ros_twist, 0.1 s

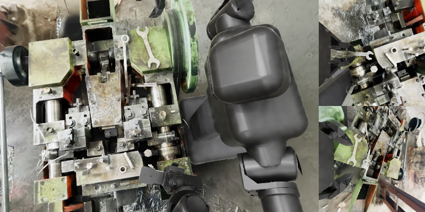R 266 -434 157, 52 24 -82, 40 -92 -2, 94. L 273 227 39, 17 -8 -98, -36 -93 1, 14. Camera 290 164 913, -4 -24 -97, -99 15 0

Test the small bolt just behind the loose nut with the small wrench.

right_twist: {linear: {x: 0.000, y: 0.000, z: 0.000}, angular: {x: 0.00, y: 0.00, z: 0.00}}
right_gripper: {position: 0.094}
left_twist: {linear: {x: 0.163, y: 0.028, z: 0.046}, angular: {x: -0.01, y: -0.02, z: -0.57}}
left_gripper: {position: 0.000}
